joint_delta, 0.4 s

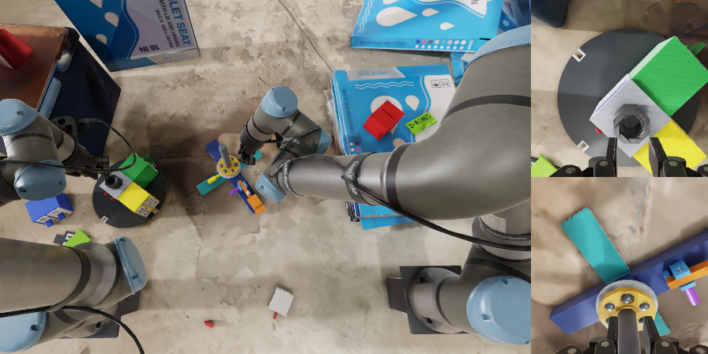R joints -33 -131 -105 -17 103 143, 430 72 141, -4 34 -94, -100 -9 1, 23. L joints -61 -92 -145 -35 91 19, 347 489 191, 0 0 -100, 16 -99 0, 29. Camera 75 7 945, 33 -1 -94, -1 -100 1

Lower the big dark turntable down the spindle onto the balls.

R500500500500500500499 L504454485562494504537
